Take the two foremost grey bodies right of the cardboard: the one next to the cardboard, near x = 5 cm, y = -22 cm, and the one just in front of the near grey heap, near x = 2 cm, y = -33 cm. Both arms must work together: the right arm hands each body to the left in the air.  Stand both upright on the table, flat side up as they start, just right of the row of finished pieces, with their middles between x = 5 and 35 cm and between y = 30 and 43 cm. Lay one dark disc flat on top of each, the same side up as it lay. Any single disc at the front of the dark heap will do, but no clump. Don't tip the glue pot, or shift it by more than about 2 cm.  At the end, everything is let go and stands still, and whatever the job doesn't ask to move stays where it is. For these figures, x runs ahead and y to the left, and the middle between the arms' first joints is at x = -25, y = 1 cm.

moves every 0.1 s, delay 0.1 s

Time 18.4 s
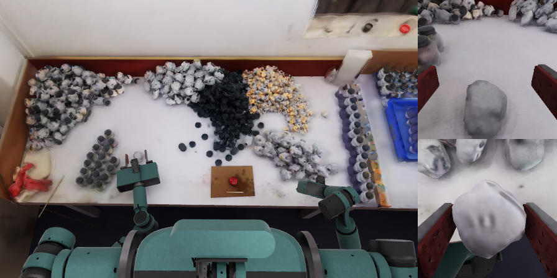C567 R589772314492596528596515478045e607758246 L423775356478530593597501522068e398757228

hold
hold
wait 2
L513497504501504499500e498501504
L549488513503516497500e491504516
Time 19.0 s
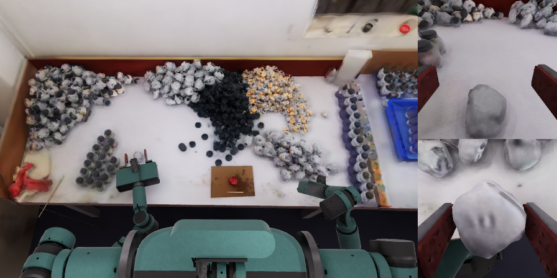C567 R589771314492596528596515478045e606758248 L424774356479530593598500522068e397757229

L590477516507531496500e483505530
L617470506509541496500e478505540
L627469484509546498500e476502547
L619473461509546499500e475499548
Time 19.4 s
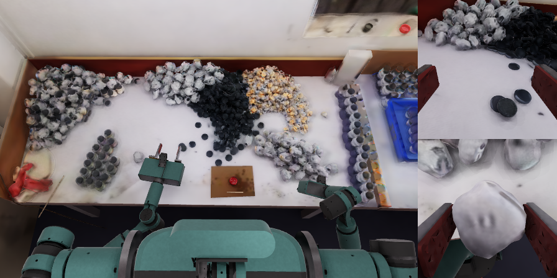C567 R589771314492596528596515478045e606758248 L466764357529521593596494472068e391759241

L597482446508542500500e478496543
L566491448506533501500e482494534
L536497465503519501500e489496521
L512500487501507501500e496498508
